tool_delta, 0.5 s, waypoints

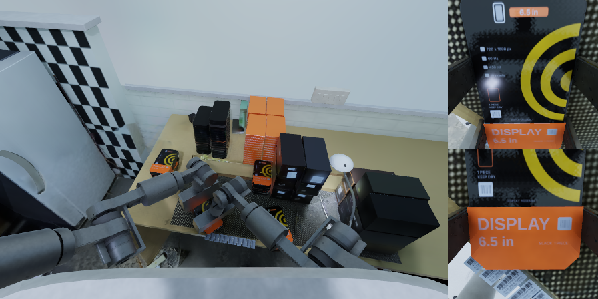R -59 894 407, -14 97 20, 82 0 58, 86. L -101 891 467, 1 100 -1, 82 0 57, 85. Base. Camera 911, 0 73 69, 100 0 0

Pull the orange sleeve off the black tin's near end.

R491501497500500500498 L502500500500500500491 B500500500
